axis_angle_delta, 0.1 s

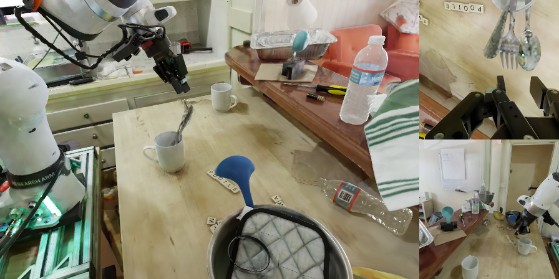R 392 80 207, 37 -27 -89, -34 85 -40, 37. Camera 254 -590 496, 25 78 -57, 94 -33 -5

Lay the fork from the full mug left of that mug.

position: 0.1 -0.5 -0.6; rotation: 0.26 -0.87 -0.42 7.7; gripper: 3.7
